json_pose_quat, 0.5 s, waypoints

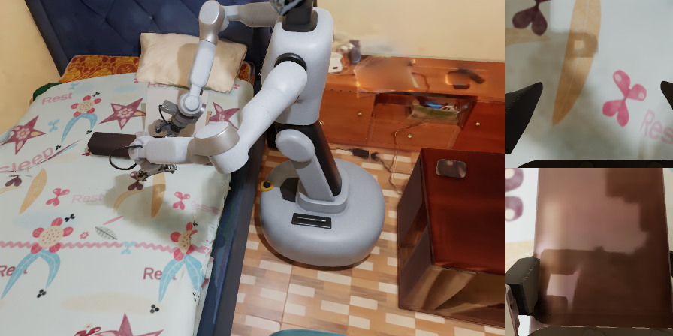R 562 93 285, 55 7 -83, 5 -100 -5, 91. L 468 331 378, 22 -38 -90, -86 -51 0, 98. Camera -147 1185 1489, 18 -64 -75, -98 -21 -6
{"right": {"position": [0.562, 0.093, 0.285], "rotation": [0.030, -0.957, -0.017, -0.286], "gripper": 0.091}, "left": {"position": [0.468, 0.331, 0.378], "rotation": [0.113, 0.847, -0.482, 0.194], "gripper": 0.098}}

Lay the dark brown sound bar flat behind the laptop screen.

{"right": {"position": [0.562, 0.092, 0.267], "rotation": [0.030, -0.957, -0.018, -0.286], "gripper": 0.051}}
